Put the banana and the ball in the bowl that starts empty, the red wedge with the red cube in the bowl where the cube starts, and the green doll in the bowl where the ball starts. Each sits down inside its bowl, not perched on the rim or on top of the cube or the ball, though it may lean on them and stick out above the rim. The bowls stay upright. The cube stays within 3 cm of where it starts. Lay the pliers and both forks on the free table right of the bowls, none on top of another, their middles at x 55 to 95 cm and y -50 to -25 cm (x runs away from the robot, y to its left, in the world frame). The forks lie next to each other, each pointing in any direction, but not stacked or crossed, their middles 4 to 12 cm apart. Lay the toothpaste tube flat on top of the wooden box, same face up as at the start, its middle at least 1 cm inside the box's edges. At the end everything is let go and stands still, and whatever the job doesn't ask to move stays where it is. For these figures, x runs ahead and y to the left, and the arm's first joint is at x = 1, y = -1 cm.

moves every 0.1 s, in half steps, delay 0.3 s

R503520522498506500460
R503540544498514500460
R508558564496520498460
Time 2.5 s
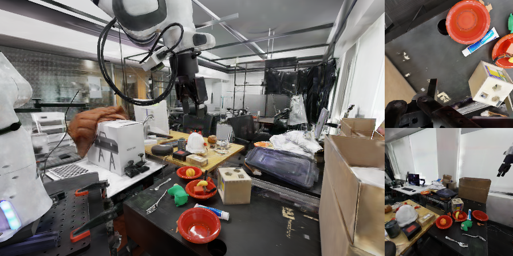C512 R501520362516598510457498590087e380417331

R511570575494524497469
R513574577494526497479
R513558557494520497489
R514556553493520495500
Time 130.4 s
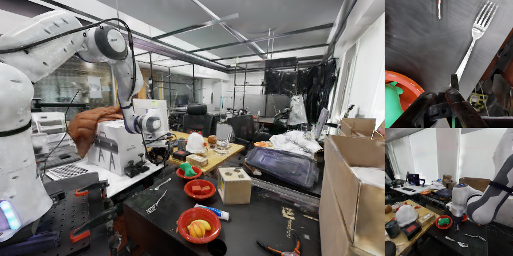C512 R452610468506600497402506521039e415458403

R507556527508524501500
R510548531508518501500
R512544535508516501500
R512540535506514501500
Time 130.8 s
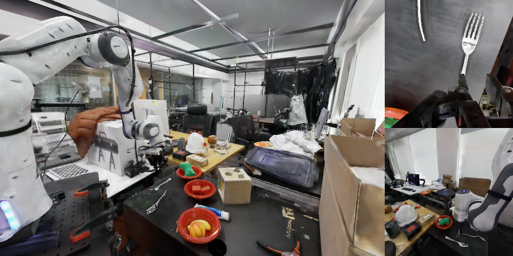C512 R449618464502600496408503538028e416462405

R512538535506512501500
R512536535506510501500
R510536535506510501500
R510532533508508501500
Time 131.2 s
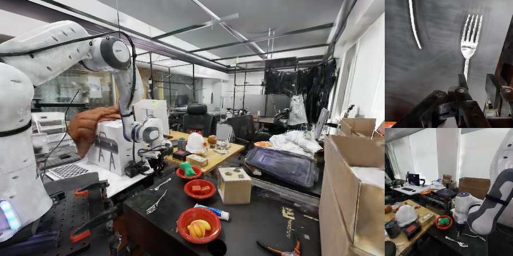C512 R449622464501600497411502545028e416465406

R510530533508506501500
R510528533508506501500
R510526533508506501500
R510524533508506501500
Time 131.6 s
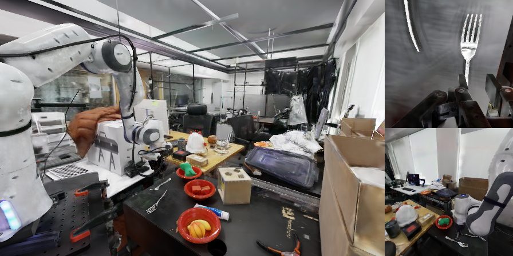C512 R449625464500600496412502548028e417467407

R510522533508504501500
R510520533508504501500
R512518533508502501500
R512518533506502501500
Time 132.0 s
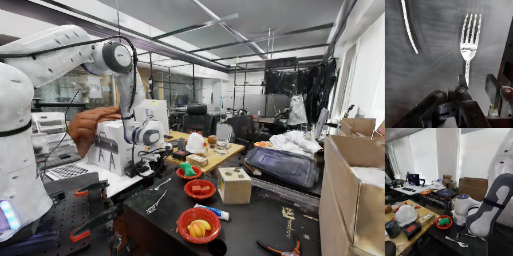C512 R449626464500600496413502549028e417468407

R511516527506502501500
R508514519
R505508511
R504502503
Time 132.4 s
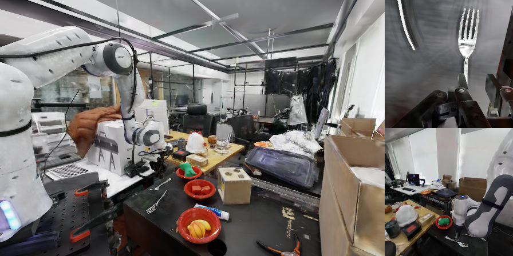C512 R450627466500600498414501551028e417470408

hold
R500494498
R498494498
R496494497
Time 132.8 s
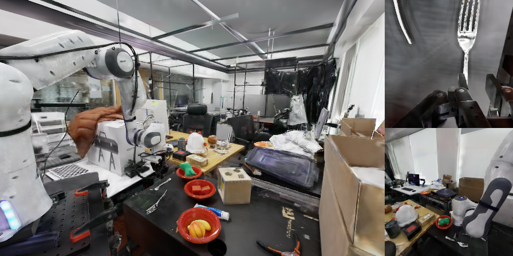C512 R451629469500600500414500551028e418472408

R496494497
R498494496
R498494496
R498494496
R498496496
R498496496
R498496496
R497496494
R497496494
R497498494
R498498496
hold
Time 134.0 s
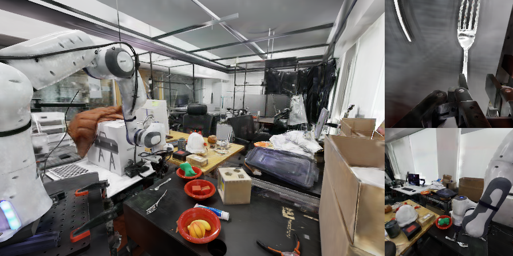C512 R451629469499600500414499551028e418472408

hold
hold
hold
R504518500500498498500
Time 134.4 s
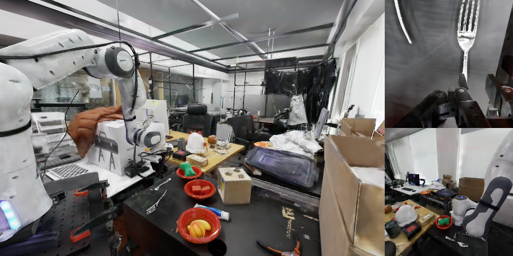C512 R450628468499600500414499551028e418472408

R508534497500496498500
R508534497
R510546499
R513550505
R515550508
R518548514
R518546516
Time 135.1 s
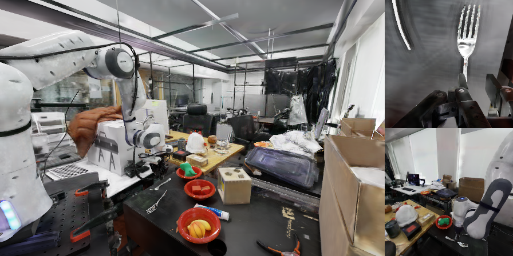C512 R449631467499600499413500550028e418473408

R518542518
R518540518
R518538518
R518536516
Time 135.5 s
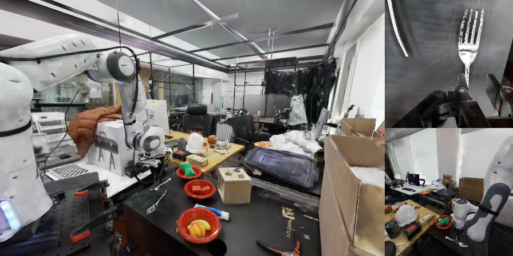C512 R449634466499600498413500550028e419476409

R518534516
R518530516
R518528516
R518526516
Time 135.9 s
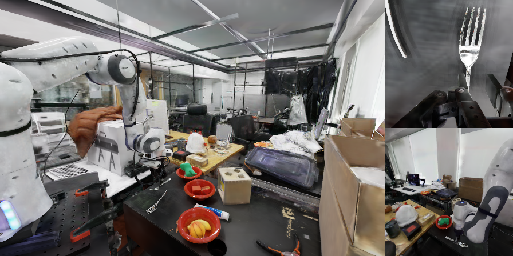C512 R449637466499600498413500550028e419478410

R518524514
R518524514
R518522514
R516522512
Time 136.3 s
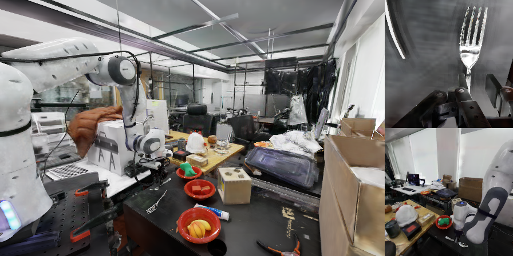C512 R449638466499600498413500550028e419479410

R511516509
R507510505
R504502502
hold
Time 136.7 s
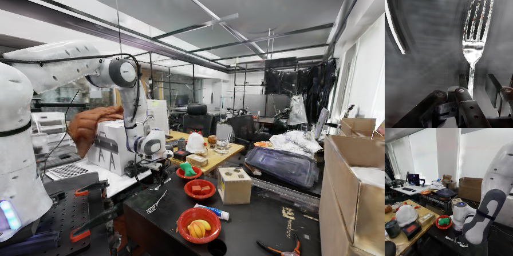C512 R451640468500600500413500549028e419481410

R500494498
R500494498
R498494496
R498494496
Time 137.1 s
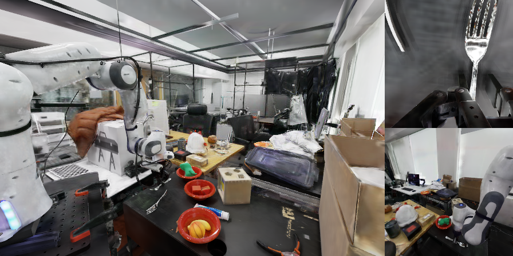C512 R451641468500600500413500549028e419483411

R498494496
R496494497
R496494497
R496494498
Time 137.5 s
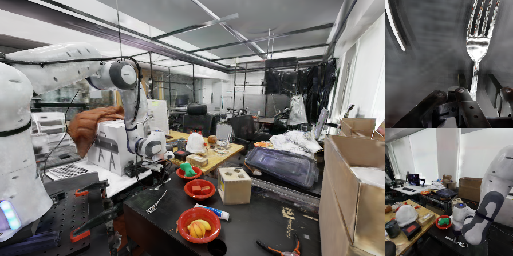C512 R452641468501600500413500549028e420483411

R496494497
R496496497
R496496497
R495498495
R496498497
R496498497
hold
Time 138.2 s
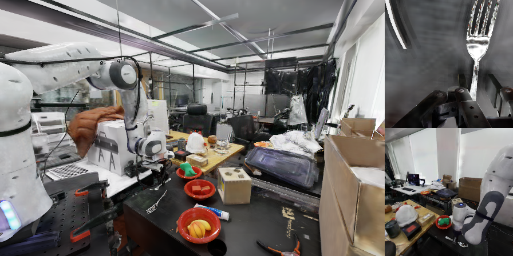C512 R452641468501600500413500549028e420483410

hold
hold
R500500502500500500472
R500500502500500500472
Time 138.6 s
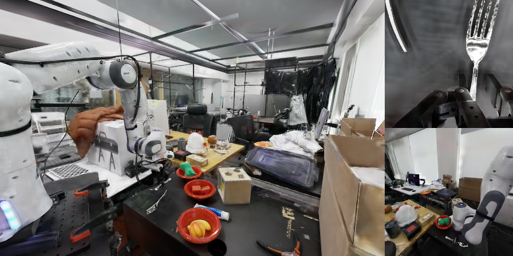C512 R451640468500600500413500549028e420482410

R500500500500500500476
R500500500500500500486
R500500500500500500492
R500500500500500500492
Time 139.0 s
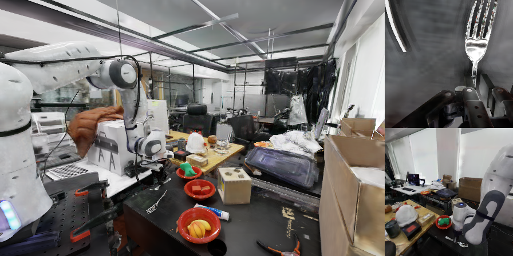C512 R451640468500600500413500549011e419482410

R500482500500500500492
R500462500
R514434482498496500492
R528414464498494502492
R543416440498492502492
R551426425496488502492
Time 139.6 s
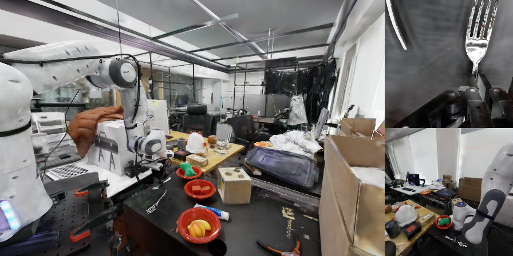C512 R452638468501600500413500549008e420480410

R552438417496488502492
R531458438496488502492
R529466440498488504492
R531468442498488502492
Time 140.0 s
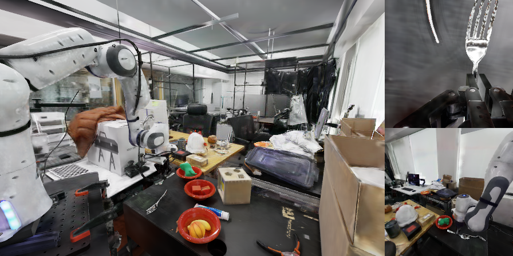C512 R459627462501600501412501547008e423471405

R541466437498486502492
R534472450500488502492
R540472447500488502492
R544472444500488502492
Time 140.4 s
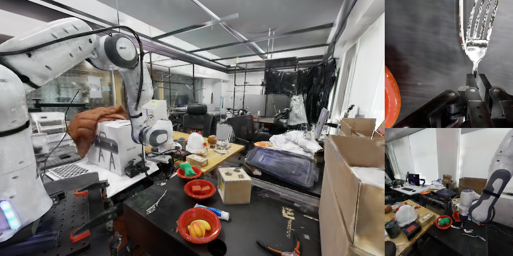C512 R465622453501600500410501543008e427464399

R551472437500486502492
R538478451500488502492
R540478449500488502492
R542478445500486502492
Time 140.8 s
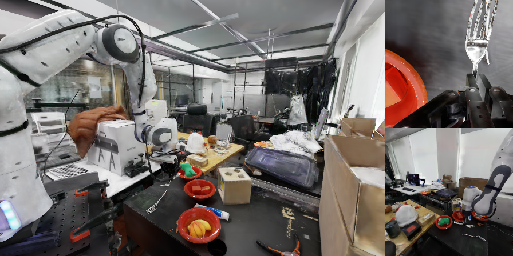C512 R472619444500600499408501540008e431460393

R549476438500486500492
R538480451500488500492
R542480449500488502492
R546480446500486502492
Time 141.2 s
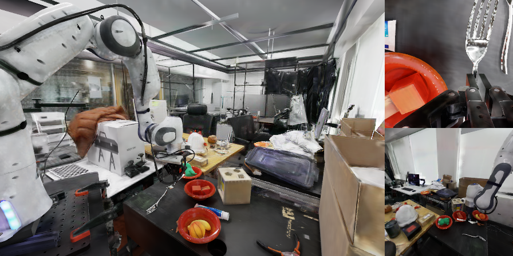C512 R479616435500600500407500536008e435458387

R553480439500486502492
R542484451498488502492
R544484448498488502492
R546484446500486502492
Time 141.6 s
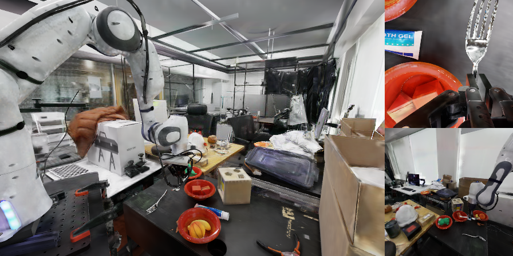C512 R486613427501600500405501531008e438456381

R553484439500484502492
R543488453500488502492
R546490448500488502492
R550490448500486502492
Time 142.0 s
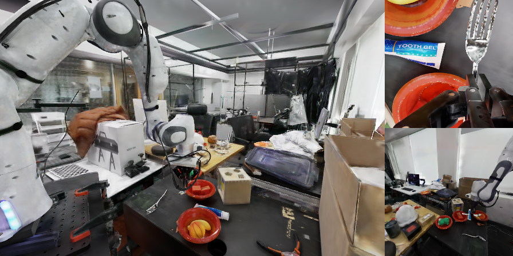C512 R493611418501600500404501527008e441454375

R557490441498484502492
R549492456498488502492
R557494453500488500492
R561498452500488500492
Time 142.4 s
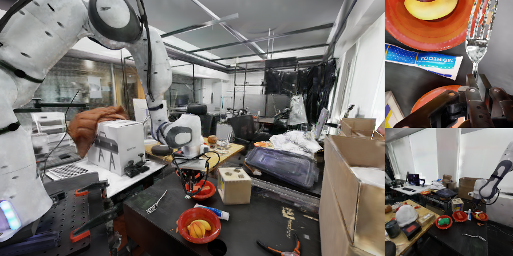C512 R500610409500600500403500522008e444454369

R568500445500486502492
R557502459500488502492
R561506456500488502492
R565512454500486502492
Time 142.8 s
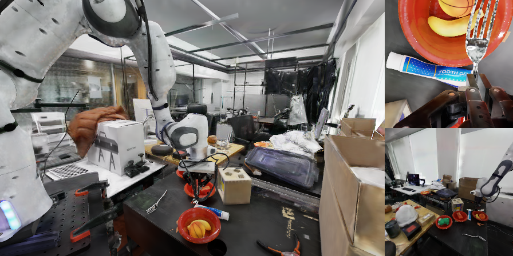C512 R506609400501600500402501518008e446453363

R572518447500486502492
R560520461502488502492
R563528458502488502492
R567534456502488502492
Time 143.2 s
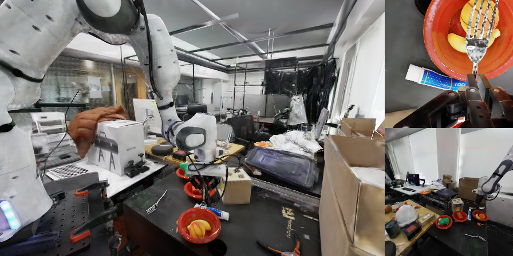C512 R513607390500600499401500513008e448454358

R574536449500486502492
R564534462500490502492
R564542462502490502492
R566548460502488502492
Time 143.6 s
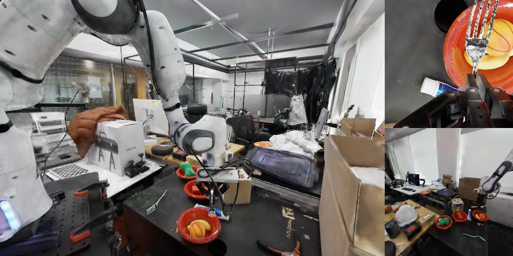C512 R520609382500600499400500509008e451456353

R573556453502486502492
R560550465502488500492
R558560467502490500492
R553566473502490502492
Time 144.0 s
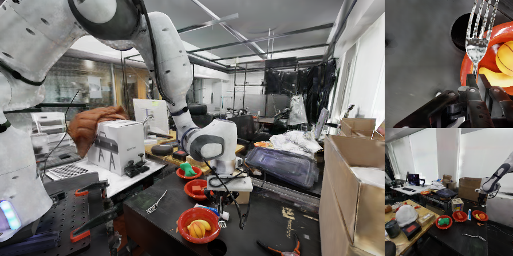C512 R527612374500600499400500505008e454461348

R552566480502490502492
R546566484502490502492
R541564489502492500492
R536558494502492500492
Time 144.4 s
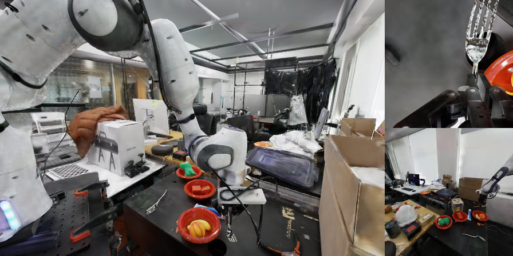C512 R533617367500600499400500502008e457467345

R530552498502492500492
R528546501502494500492
R525542503500494500492
R523538503
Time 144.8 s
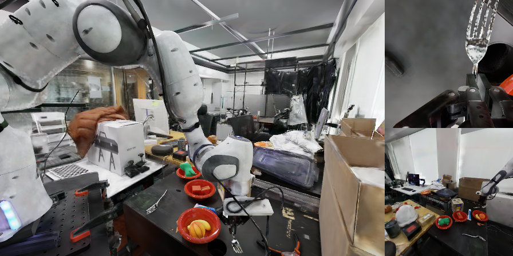C512 R536624364500600499400500499008e460473343

R520538502500494500492
R520534502
R518532502
R518530502
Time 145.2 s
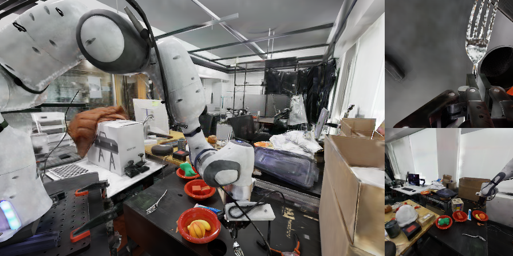C512 R537627363500600499400500499008e461477343

R518530502
R516526502
R516524502
R516522502
